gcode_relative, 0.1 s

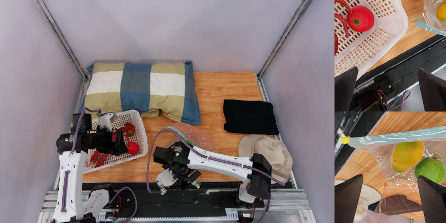R 113 -53 136, -5 -8 -100, 77 63 -9, 80. L 186 241 214, 36 -51 -78, -32 -85 41, 83. Camera -87 32 985, 50 0 -87, -1 -100 -1

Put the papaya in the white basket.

T1 G91 G1 X9.0 Y-2.9 Z-9.8 A-0.1 B0.0 C-0.1 S80.9
T2 G91 G1 X0.0 Y0.0 Z0.0 A0.0 B0.0 C0.0 S83.4
